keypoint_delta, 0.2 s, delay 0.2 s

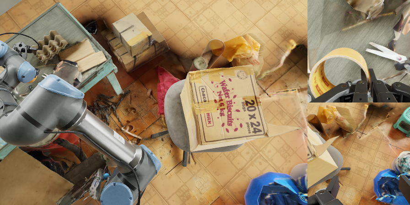R 584 749 -84, 20 88 44, 90 1 -43, 87. L -612 1219 422, 0 100 1, 99 0 -14, 6. Camera 1297, 0 97 22, 100 0 0

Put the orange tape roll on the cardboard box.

L567473550494500498505500501
